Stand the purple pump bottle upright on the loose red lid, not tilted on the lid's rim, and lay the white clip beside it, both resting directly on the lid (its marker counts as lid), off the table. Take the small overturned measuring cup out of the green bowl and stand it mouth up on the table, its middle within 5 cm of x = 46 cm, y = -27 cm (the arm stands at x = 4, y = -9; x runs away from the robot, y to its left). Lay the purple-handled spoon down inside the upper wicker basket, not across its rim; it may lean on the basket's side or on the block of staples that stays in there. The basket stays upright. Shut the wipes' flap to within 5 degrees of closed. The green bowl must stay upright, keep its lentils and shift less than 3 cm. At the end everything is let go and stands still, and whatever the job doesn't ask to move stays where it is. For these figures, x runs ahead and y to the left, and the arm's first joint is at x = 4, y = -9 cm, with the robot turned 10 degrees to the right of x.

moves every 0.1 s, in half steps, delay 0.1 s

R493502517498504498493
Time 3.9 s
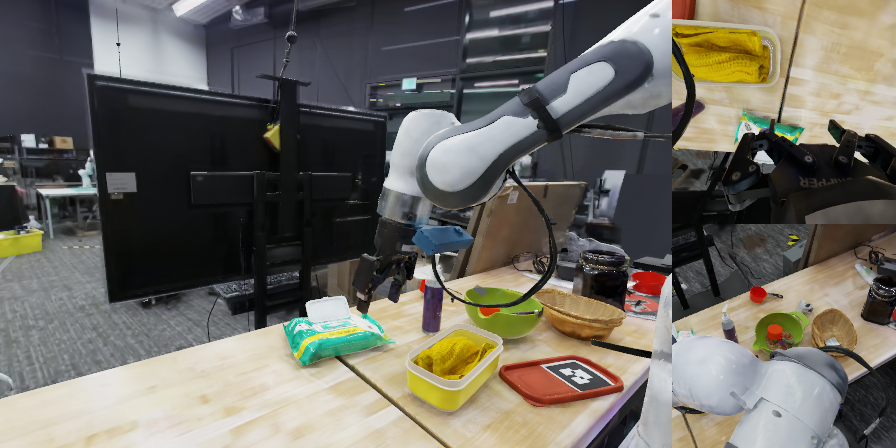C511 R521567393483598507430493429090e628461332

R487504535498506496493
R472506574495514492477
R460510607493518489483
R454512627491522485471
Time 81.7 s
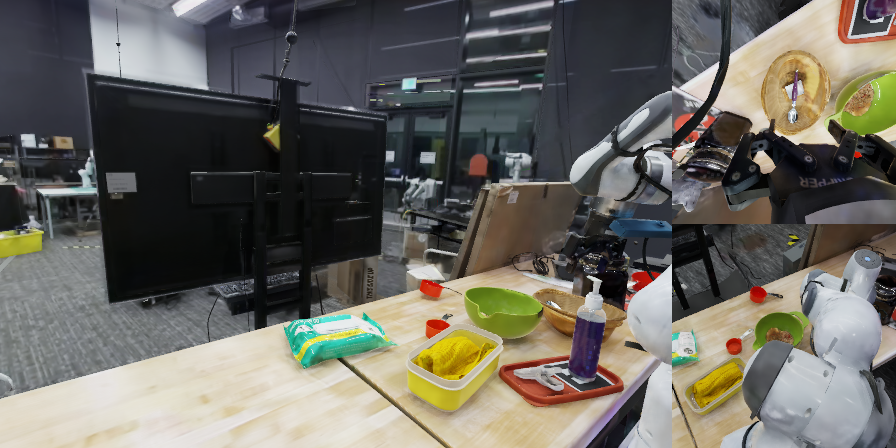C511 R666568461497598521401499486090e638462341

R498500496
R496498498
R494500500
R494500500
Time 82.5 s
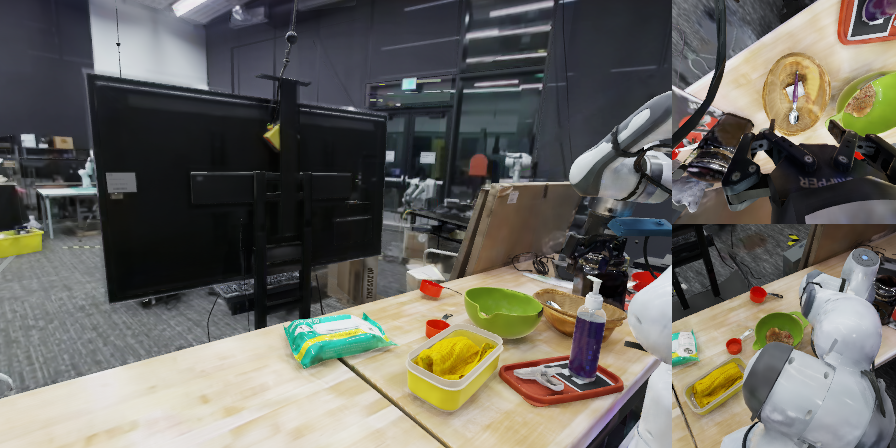C511 R666568461498598520401500487090e639462340

hold
hold
hold
hold
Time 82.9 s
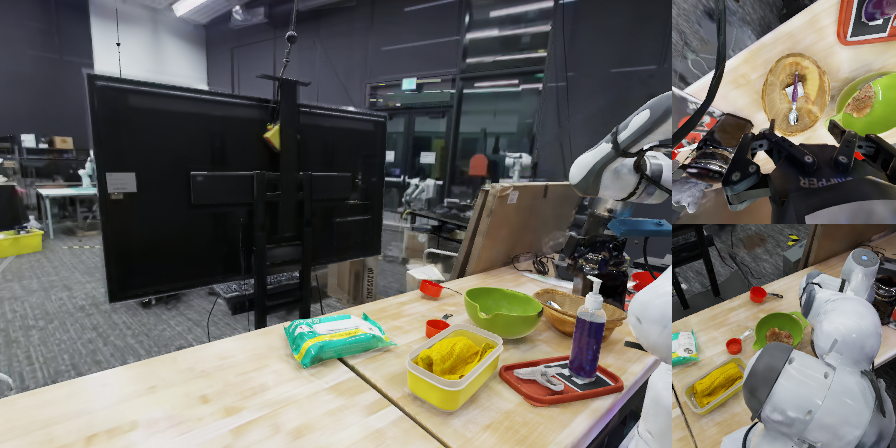C511 R666568461498598520401500487090e639462340

hold
hold
hold
hold
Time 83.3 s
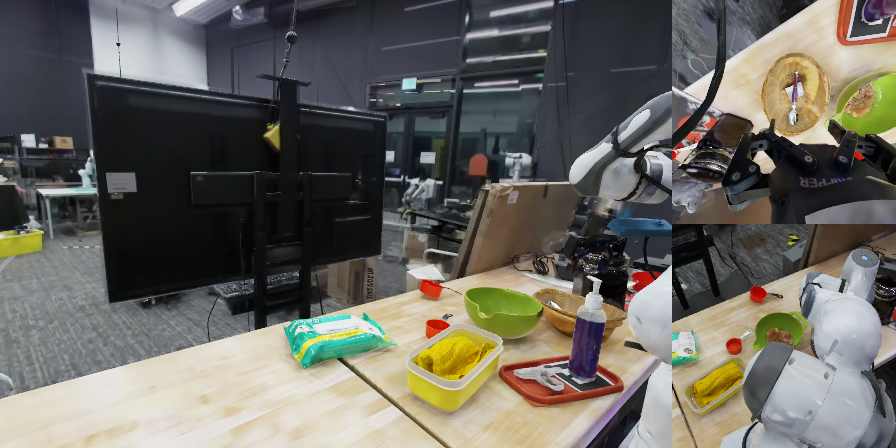C511 R666568461498598520401500487090e639462340

hold
hold
hold
hold
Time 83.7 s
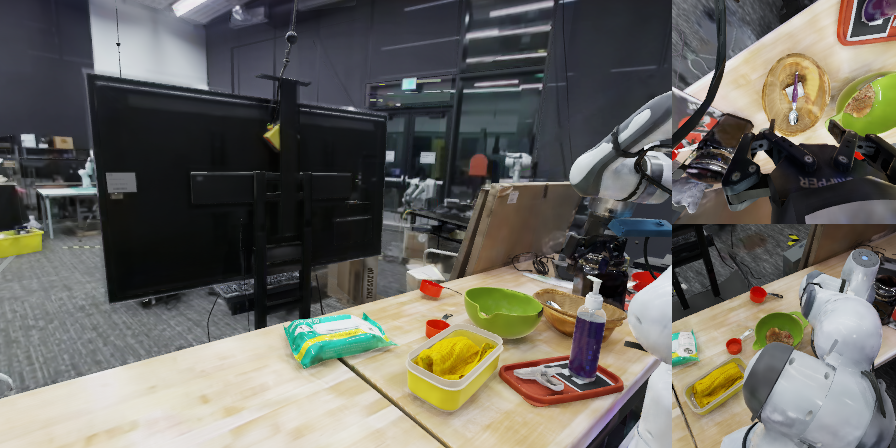C511 R666568461498598520401500487090e639462340

done
